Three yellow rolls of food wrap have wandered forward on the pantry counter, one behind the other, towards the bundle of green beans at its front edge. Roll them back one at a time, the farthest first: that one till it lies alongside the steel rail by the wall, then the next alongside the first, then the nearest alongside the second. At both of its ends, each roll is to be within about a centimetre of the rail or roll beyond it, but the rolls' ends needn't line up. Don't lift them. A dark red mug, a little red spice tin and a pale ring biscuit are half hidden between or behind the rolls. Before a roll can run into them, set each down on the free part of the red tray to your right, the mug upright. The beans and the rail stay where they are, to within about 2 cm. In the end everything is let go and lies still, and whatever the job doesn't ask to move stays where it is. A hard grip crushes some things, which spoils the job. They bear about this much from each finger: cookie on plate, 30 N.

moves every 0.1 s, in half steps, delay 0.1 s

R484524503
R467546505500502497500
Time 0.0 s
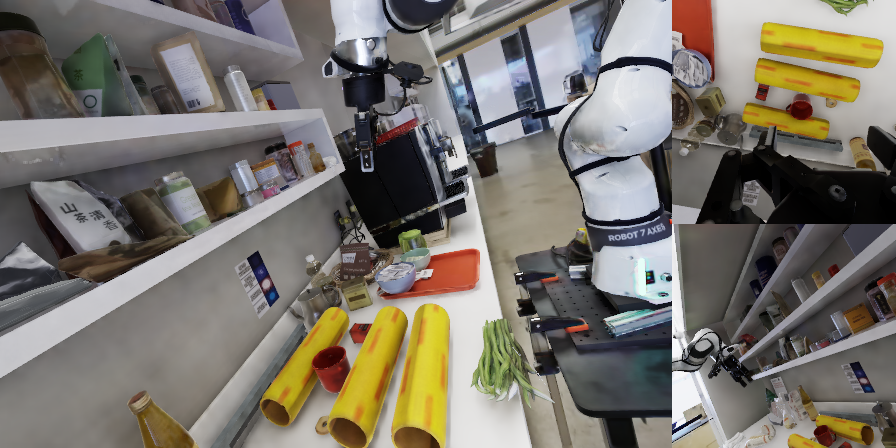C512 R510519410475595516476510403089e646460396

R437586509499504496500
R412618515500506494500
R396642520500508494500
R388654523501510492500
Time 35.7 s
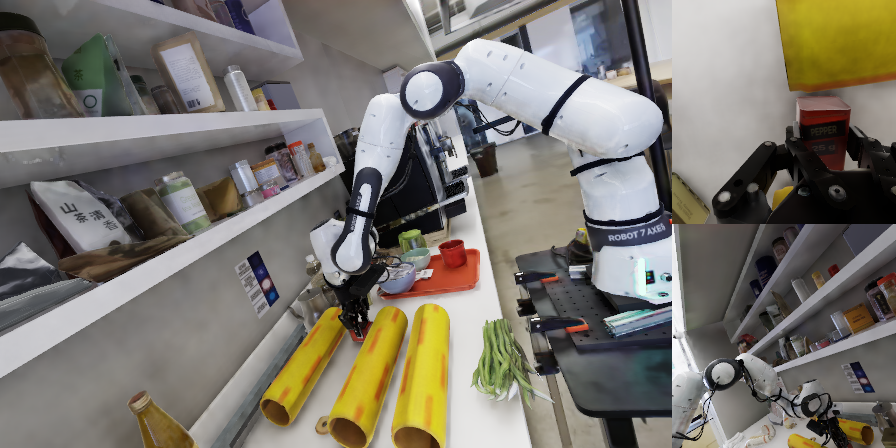C512 R469630466499600501445501416045e558491435

R492376499503500503490
R499362496
R539368509501506502490
R578380523498514501490
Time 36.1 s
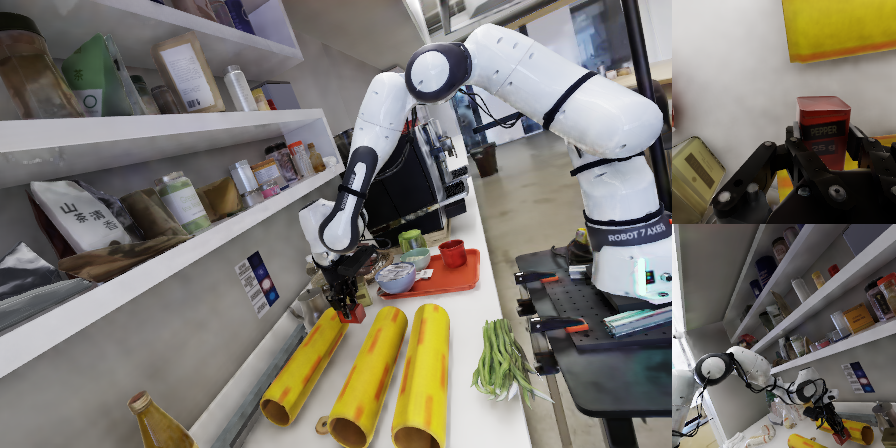C512 R466612469497600504445502417045e564483434

R628416548497524500490
R664448568496532498490
R683474578493540498490
R684488577493544501490
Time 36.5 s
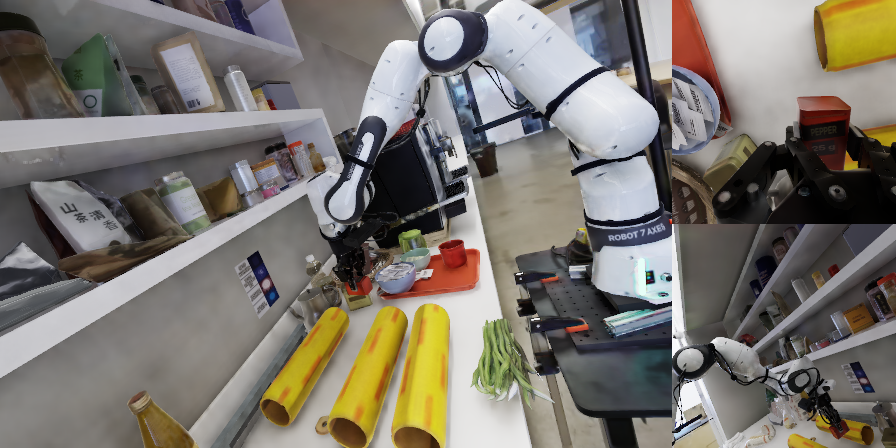C512 R485601481500600505435504424045e575473433

R676498573493548504490
R667502573495550507490
R663510574497554505490
R657514576498556507490
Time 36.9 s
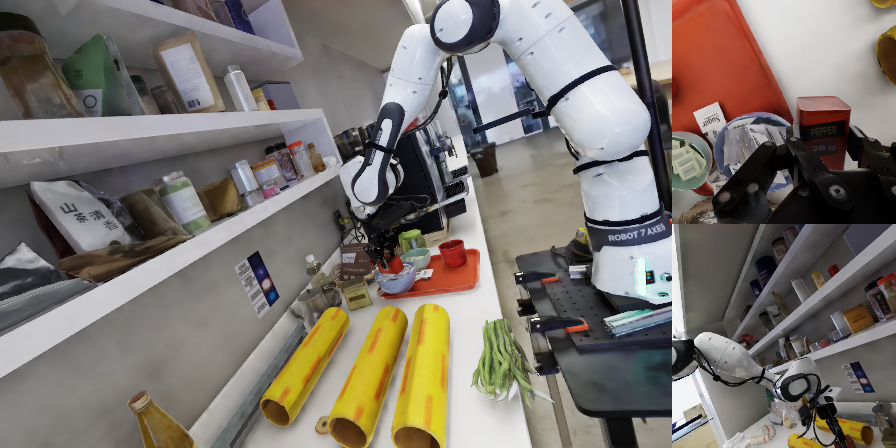C512 R513602496503600502419504442045e586468435

R650518577498556507490
R643522575498556507490
R601540553499542508490
R559556531501530507490
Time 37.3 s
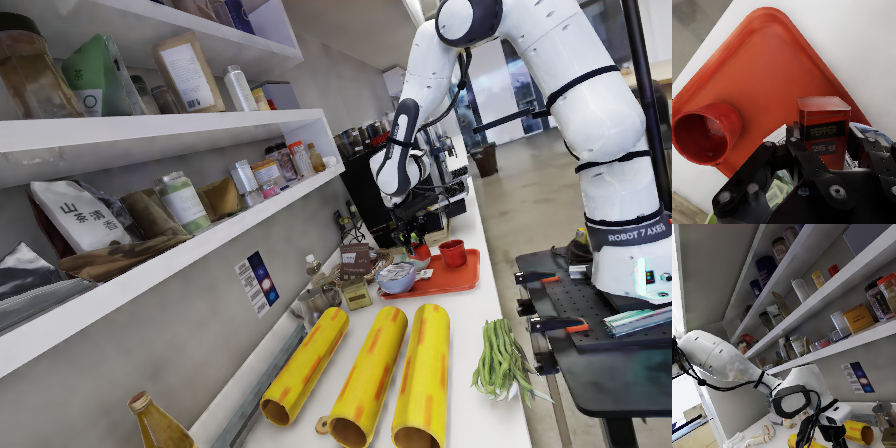C512 R538605509504600500406504465045e591466437

R515566508501516507490
R492574499501508507490
R482578500501506507490
R480580501502504506490
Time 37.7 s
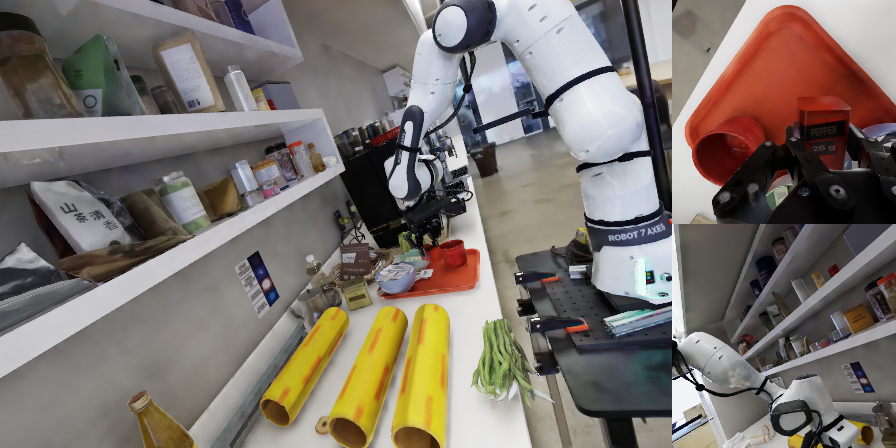C512 R542613509503600500404503471045e590468441

R479578503502502506490
R480578504501502507490
R478566505501502507490
R478558508501502507490
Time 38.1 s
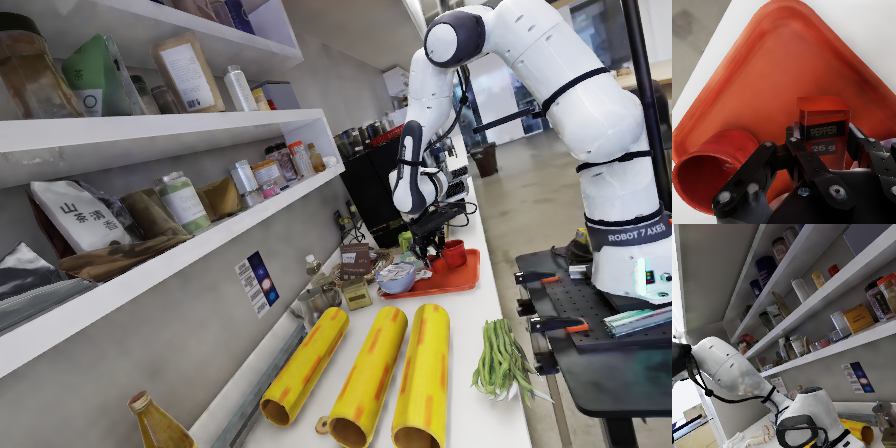C512 R542623508503600500404503472045e586472445

R478548511501500507490
R479542513501500507490
R479536510501500507490
R481534508501498507490
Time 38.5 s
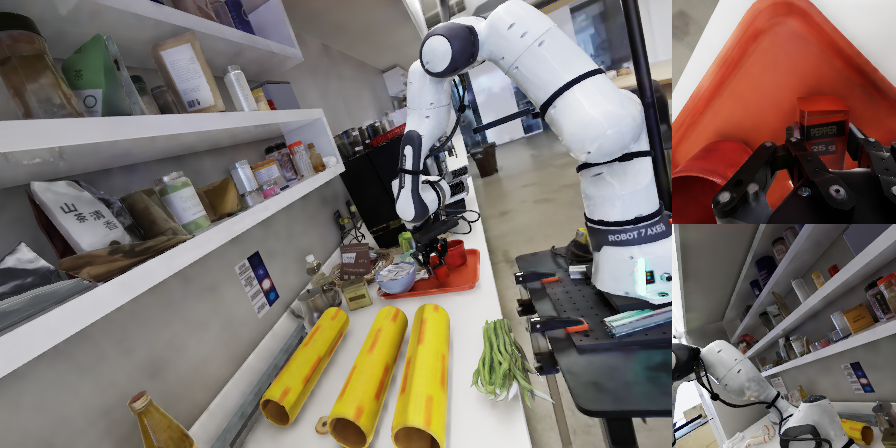C512 R542629508503600500404503473045e583475447

R482526507501498507490
R484520506501498507490
R482514507501500507490
R482512507501500507490
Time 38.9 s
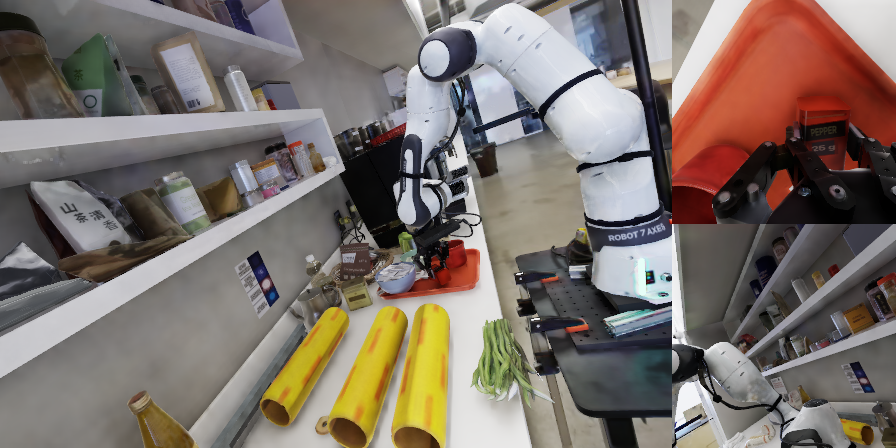C512 R542631508503600500404503472045e582476448

R481510508501500507490
R481510508
R481510508
R485510507
R490510506
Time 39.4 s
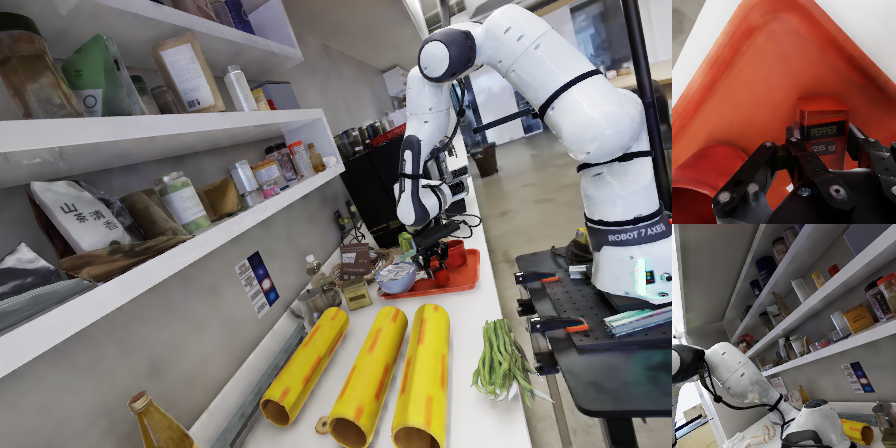C512 R541631508501600500404501472045e582477449

R495506504
hold
hold
hold
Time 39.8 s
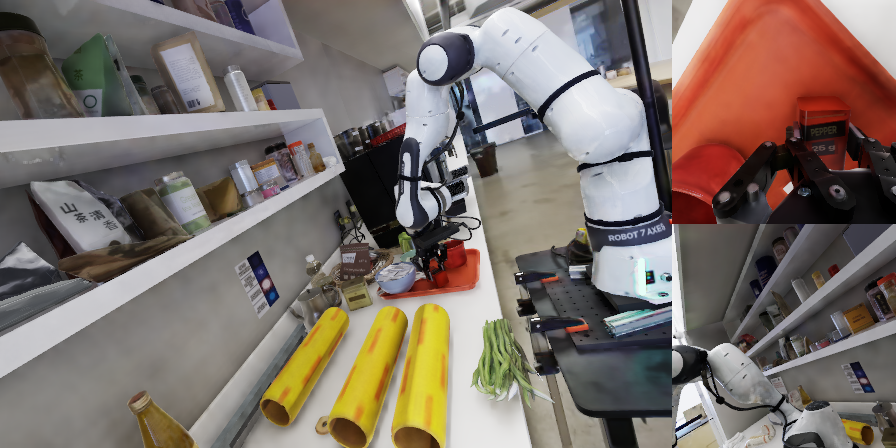C512 R540632509500600501404500472045e581478450

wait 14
R500502497
R502506496
R502506496499500498516
R502506496499500498516
R502506496499500498516
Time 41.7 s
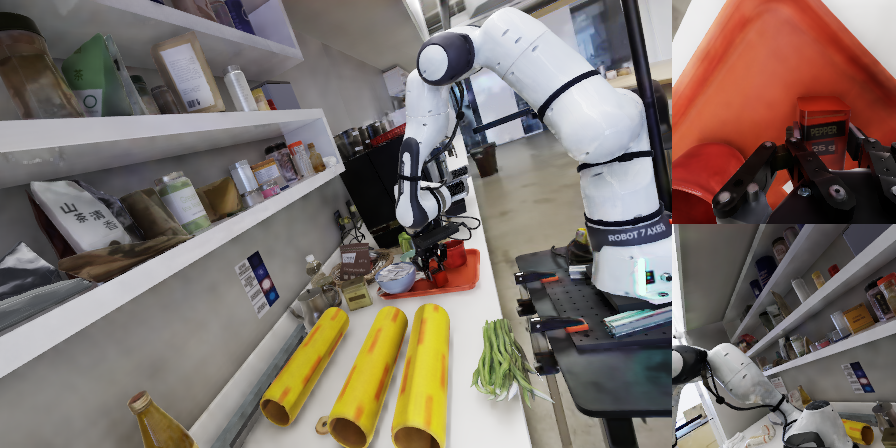C512 R540632509500600501404500472054e582478450

R502506496499500498507
R502506496
R502506496
R502506496
R500506497
R502504499
R500504500
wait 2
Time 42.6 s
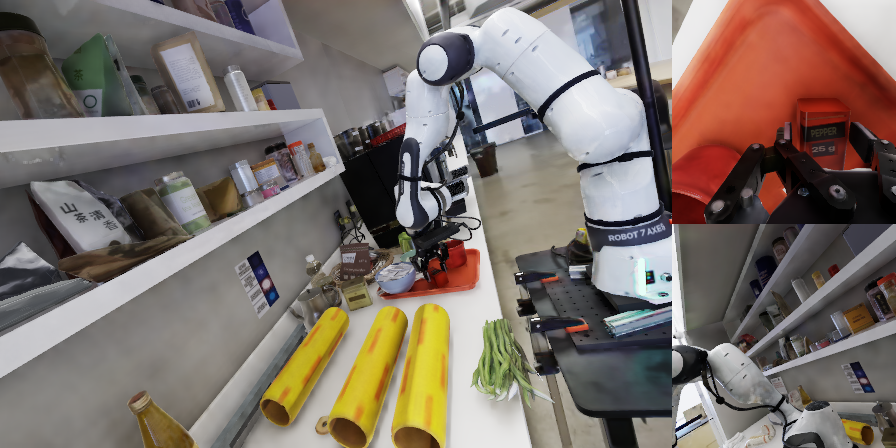C512 R540633509500600500404501472061e581478450

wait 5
R498500504
hold
hold
hold
R503474497
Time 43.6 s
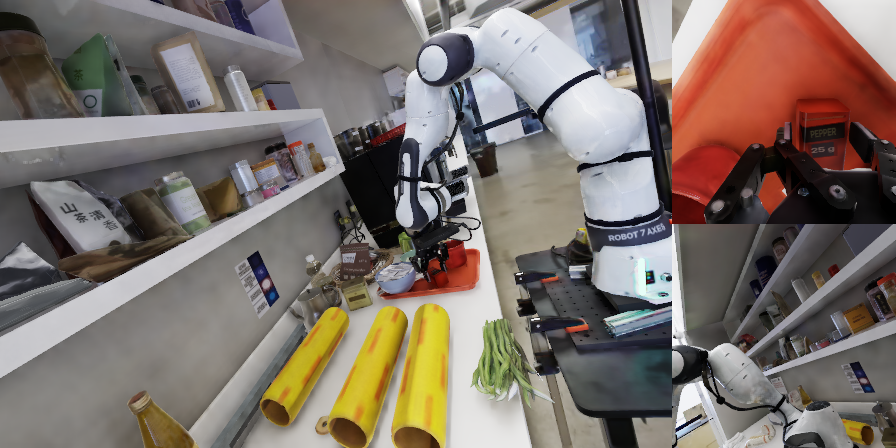C512 R540633509501600500404501472061e582477449

R506444495
R506408495
R508376493
R507356489
R507348481503498500500
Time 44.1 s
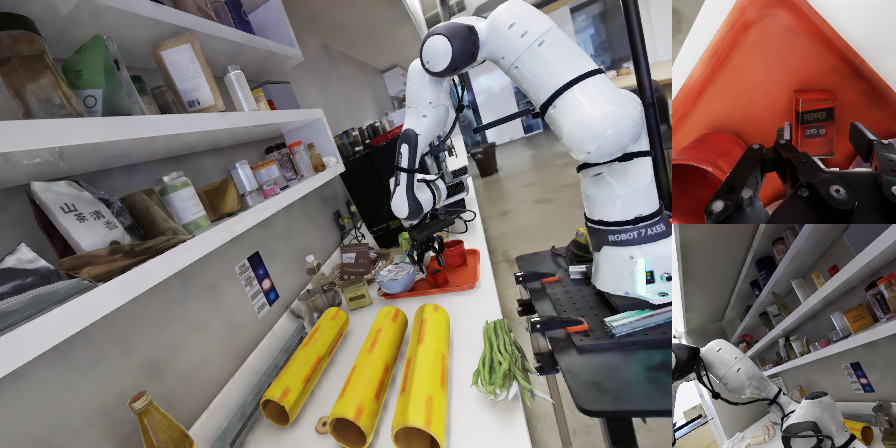C512 R538621510501600499404500472061e586473444

R487360451503488500500
R466376421503478500500
R436418386503466500500
R414452363504456502500
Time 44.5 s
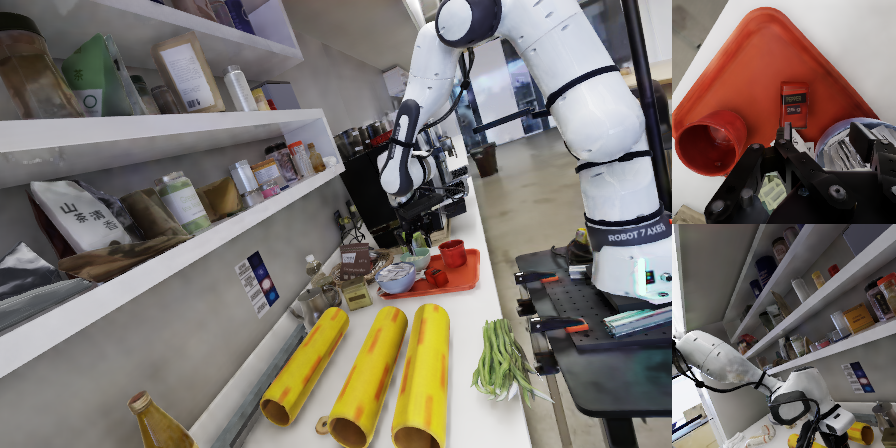C512 R532602504500600500407500464061e592465435

R401480351504452502500
R397494352504450502500
R395496359504448502500
R393496365505448503500
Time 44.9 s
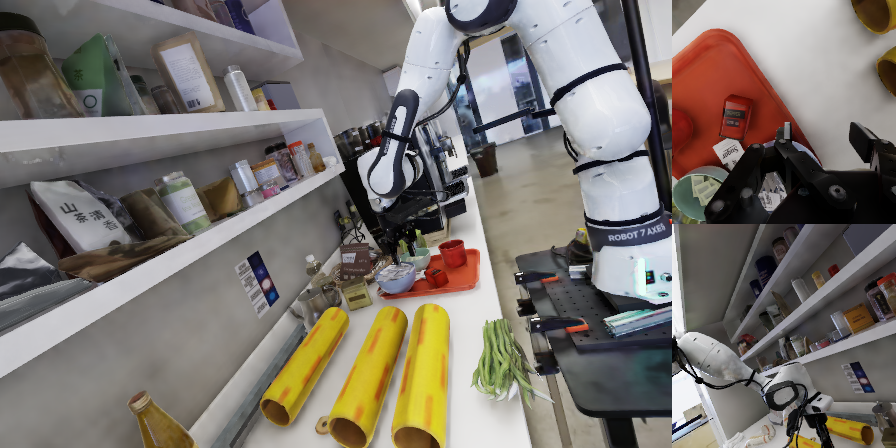C512 R514600481499600499418499442061e591463428

R389496371507446505500
R382498377507446505500
R376502380507444505500
R372504381507444505500
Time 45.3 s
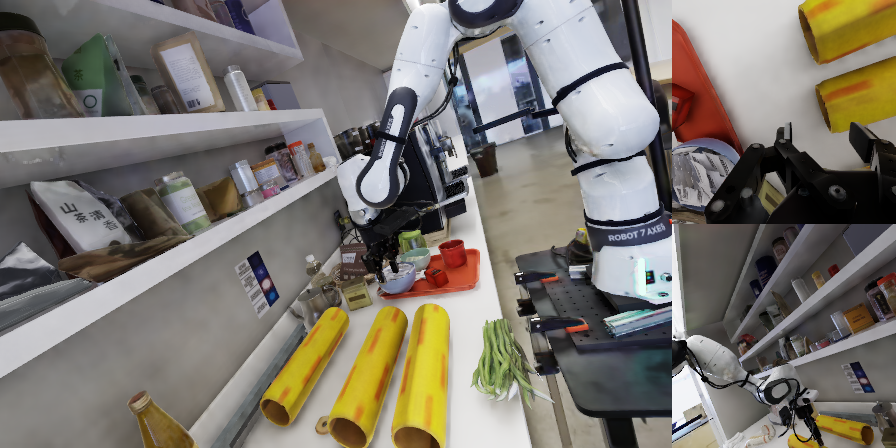C512 R497599459498600501435499424061e587464424

R370506382505444503500
R369508381504444505500
R369508381504444502500
R366508380504442502500
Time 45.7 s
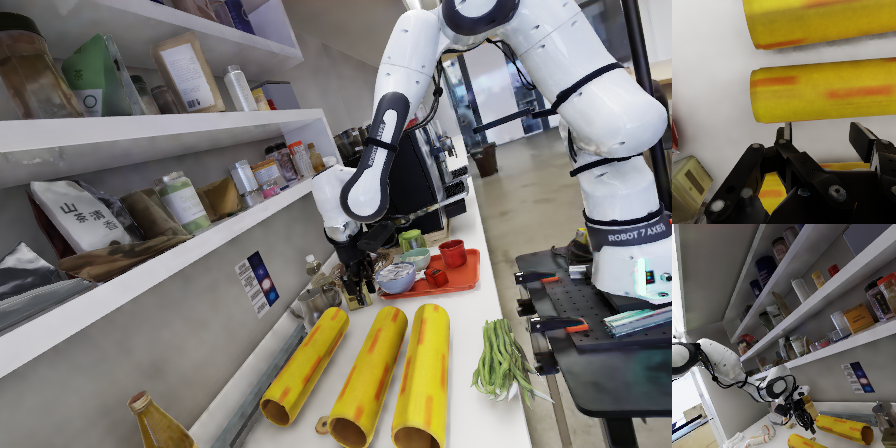C512 R479599438495600501458499409061e578468421

R363506380504442502500
R362508379504444502500
R366516383504448502500
R367526388501454502500
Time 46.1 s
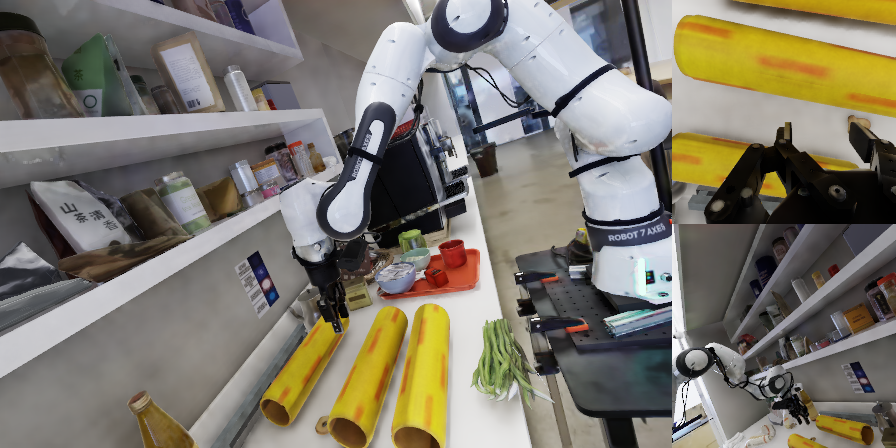C512 R461599418494600501483500401061e568475418

R377542400501464502500
R384556410501472502500
R404558434503482500500
R423554453503488500500
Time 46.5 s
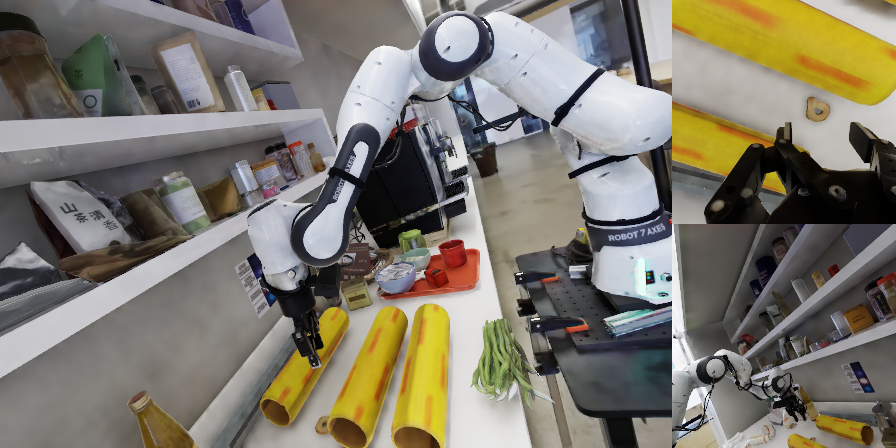C512 R446605402493600500497500400061e557485415

R448536479501492502500
R465516496
R478502508
R487494509
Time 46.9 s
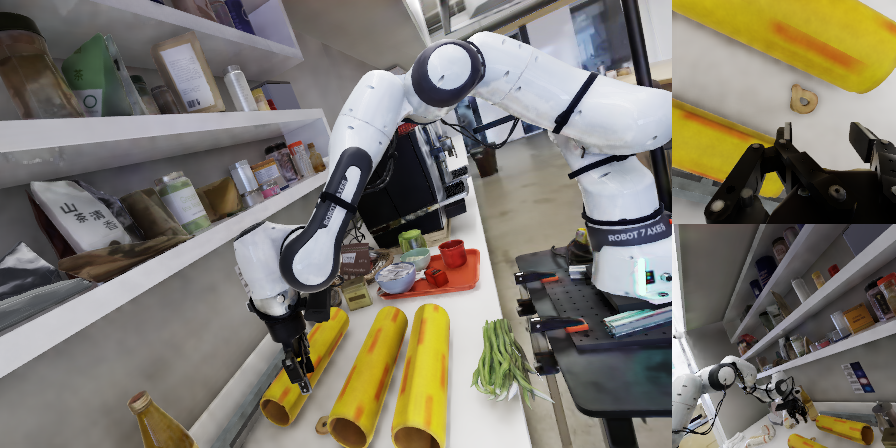C512 R441610398493600499499499400061e552493413

R492494509
R494496508
R495498507
R498500504
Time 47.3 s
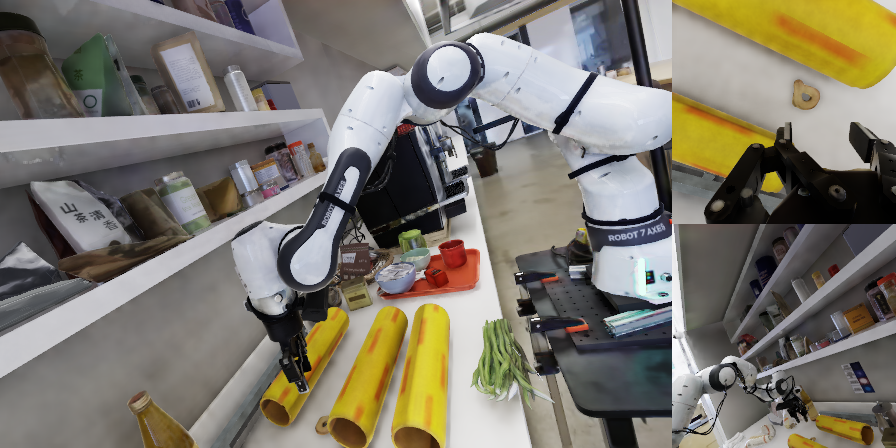C512 R440609399493600500500501400061e551493413

hold
hold
hold
hold
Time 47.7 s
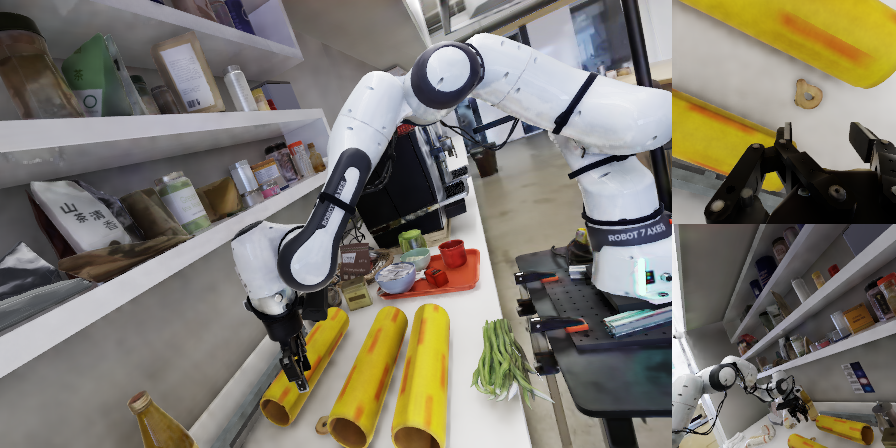C512 R439609400493600501501501400061e551493413

hold
hold
hold
hold
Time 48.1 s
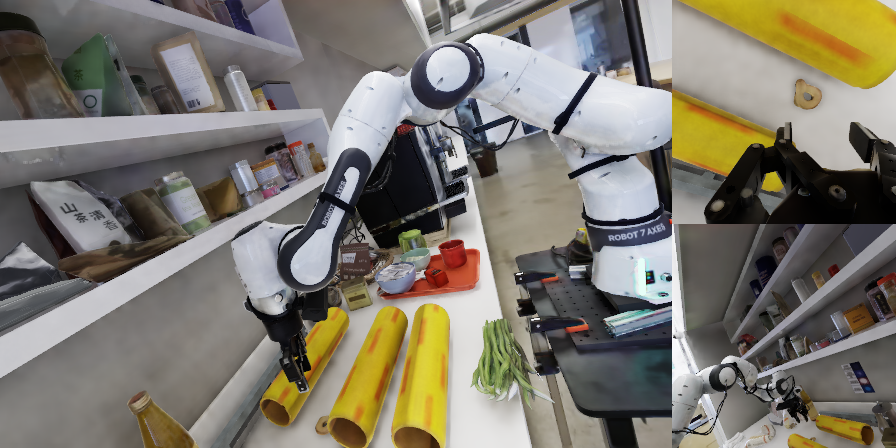C512 R439609399493600500501500400061e551494413

hold
R498524501500500497500
R497548503500500494500
R495572504502500490500
R493588504501500489500
R490592503502500490500
